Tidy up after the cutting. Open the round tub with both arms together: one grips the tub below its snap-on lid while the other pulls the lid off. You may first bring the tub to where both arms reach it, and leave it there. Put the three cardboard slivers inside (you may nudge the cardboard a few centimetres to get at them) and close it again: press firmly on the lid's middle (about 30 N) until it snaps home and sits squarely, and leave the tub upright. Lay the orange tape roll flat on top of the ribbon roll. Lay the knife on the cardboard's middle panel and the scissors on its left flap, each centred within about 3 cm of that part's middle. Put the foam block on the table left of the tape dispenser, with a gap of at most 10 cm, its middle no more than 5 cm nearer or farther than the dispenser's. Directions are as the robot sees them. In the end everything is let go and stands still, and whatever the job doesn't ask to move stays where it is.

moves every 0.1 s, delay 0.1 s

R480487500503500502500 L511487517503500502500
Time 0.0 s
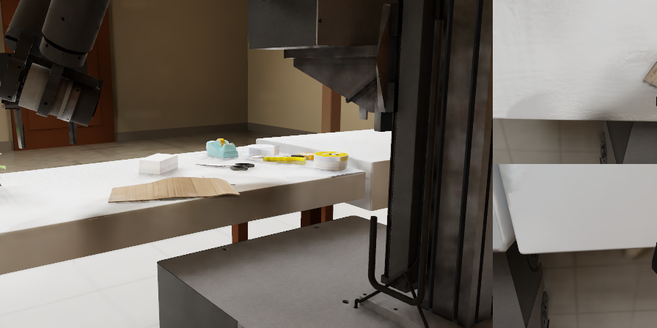C511 R590537594501600499584500554086e631508582 L409539489503600494580501559086e418508448

R462475499506500503500 L522475534507500504500
R456470499507499505500e468477519 L525470540509501505500
R456470499508498505500e473471520 L525470540508500506500e501481528
R457471499508499504500 L526471540508500505500e499477526
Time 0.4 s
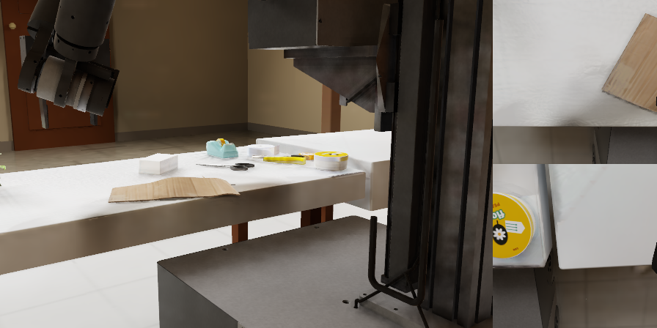C511 R574526594494599508584501554086e619502587 L418529502496600503581501559086e421504458

R456471500507499504500 L525470540508501505500
R456471500507499504500 L525470539508500505500
R457471500508500504500e468470506 L526469540509500505500
R456470500508499505500e470469504 L526469540509501505500e504469524
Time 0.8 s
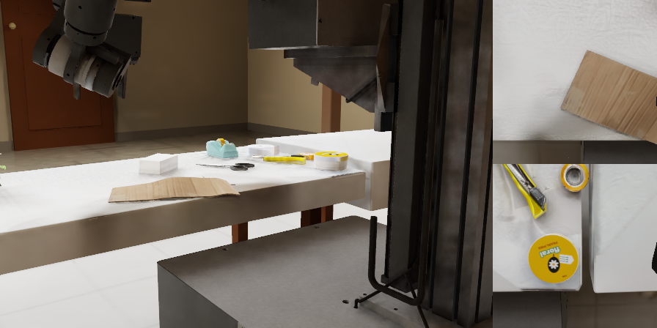C511 R555513594486597520583501556086e603491590 L428516518488598514582501558086e424494470

R456470500507499505500 L526470540508500505500e501465521
R456471500507500504500 L525470539508500505500
R456471500508500504500 L526469540508501505500
R462476499507500504500 L522473535507500504500
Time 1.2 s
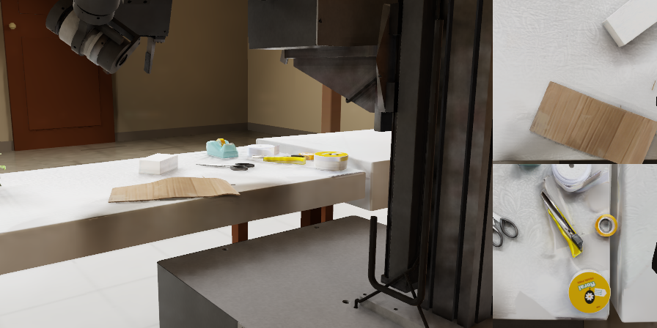C511 R534499595477592531582501557086e587482587 L439503535481595526582501557086e427481480

R466480497505500504500 L520476530507500503500e509473513
R484491499 L512487516504500502500e502483506
R497500497 L503496504
R502503499
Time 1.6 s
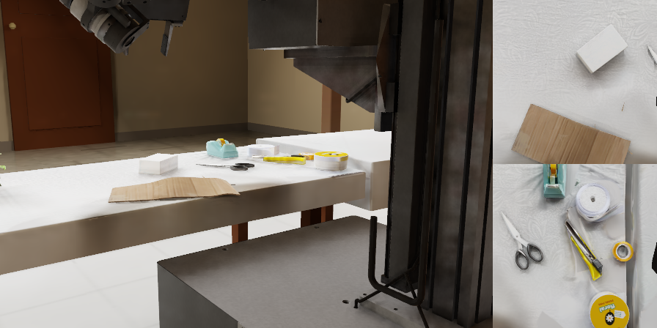C511 R523491594472589537581502558086e571483574 L445495546476591534583501556086e431472485

R502503500
R502503500
R502503500
R501502500
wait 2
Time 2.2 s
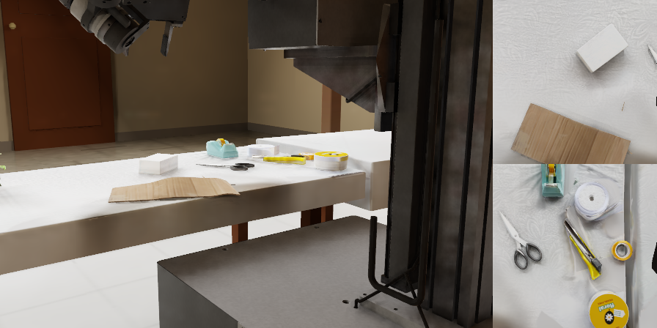C511 R523492594473589537582501558086e572483574 L445495545476591534582501557086e430472485

hold
R502505501499503500472 L500505501501502500500
R504511503498507500472 L500509502501504500500
R505513503498508500491 L499510502501505500500
R505513503498508500500e510504508 L499510503502505500500
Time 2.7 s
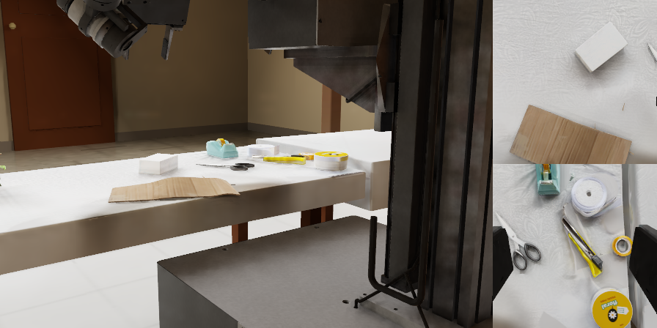C511 R524495595475590536585503552061e572485574 L445498546478591535584500554086e429474484

R504511503498507500500e511501511 L499510502501504500500
R505511503498506500500 L499510502501504500500
R505512503498507500500 L499510502502504500500
R504513503498508500500 L499510502501504500500
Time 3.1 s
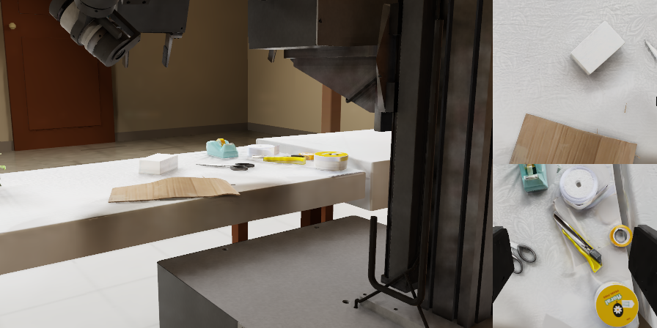C511 R527500596480591536591504542060e575487576 L445502547480590539588499548086e427478482

R504513503498508500500e509503507 L500511502501504501500
R504511503498506500500e511501509 L500509502501504501500e501514495
R505510504498506500500 L499509502501504500500e502515495
R505512503498508501500 L500511502502504500500
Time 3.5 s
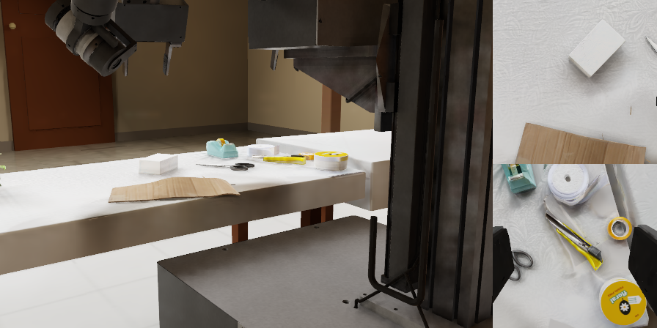C511 R528505597484592535595505531060e578488578 L445506548482589541591499542086e426483479

R505513503498508500500 L500511502502505500500
R505513503498507500500e508503505 L499511501501505500500
R504511503498506500500e509502506 L499509501501504500500
R504511503498507500500 L499509502501504500500e503514495
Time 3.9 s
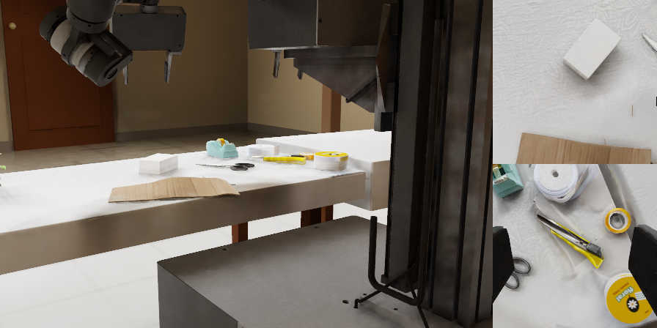C511 R530510599487593534598507520060e581491578 L445511548485588545593498536086e425488476

R504512503498508501500 L499510503501504500500e505516494
R505513503498507500500 L500511502502504500500
R505513503498507500500 L500511502502504500500
R504511503498507500500e507502504 L500509502501504500500
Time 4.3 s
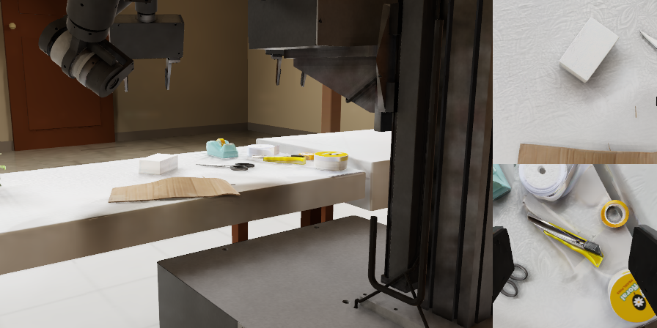C511 R532515600490594532599507509060e583493578 L445515549488587547596497529086e425493473

R504511503498507500500e508501505 L499509502501504501500
R504512503498507500500 L499510502501504501500e504514493
R504512503498508500500 L499511502501505500500e505515492
R505512503498508501500 L500511502502505500500
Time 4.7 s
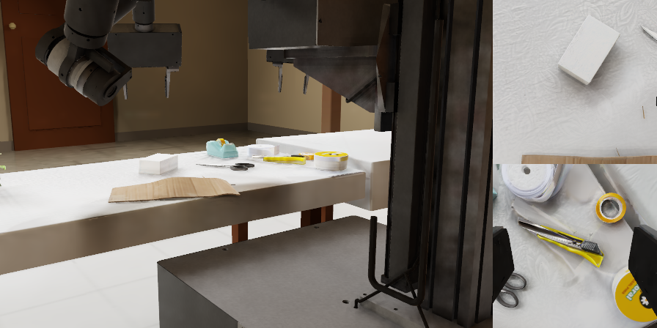C511 R534520601493595530600508497060e585495579 L445519550491586549597498522086e424497470

R504511503498506501500 L500509501502504500500
R504511503498506500500 L500509501501504500500
R504512503498508500500 L499510502501504500500
R505513503498508500500 L499511502501504500500e503511492
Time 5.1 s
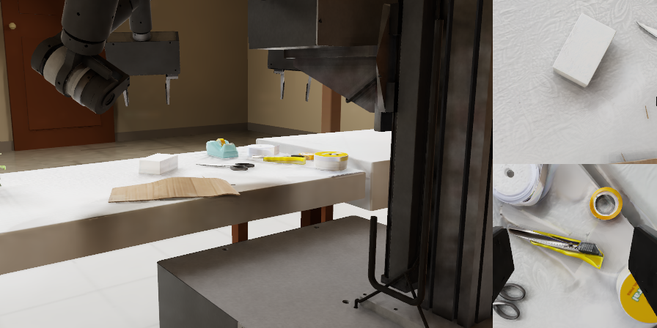C511 R536525602496596528599508486060e587498578 L445523551494585552599497516086e424501466

R505513503498507500500e508503503 L500511502501504500500e504512492
R504511502498507500500e507502504 L500509502502504500500
R504511503498507500500 L499508502502504500500
R504512503498507500500 L499509501501504500500
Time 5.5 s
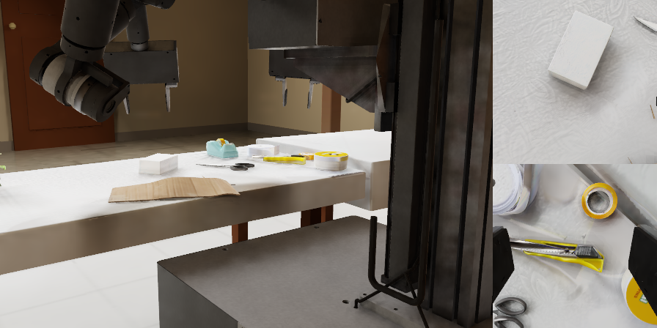C511 R538531604499597525596508475060e589499578 L445528552498584554600497509086e424504462

R505513503498507500500 L500510501501504501500
R505513503498508501500 L499510502501504501500
R504511502498507501500 L499508502501503500500
R504510503498506500500 L500508501501503500500e503507494
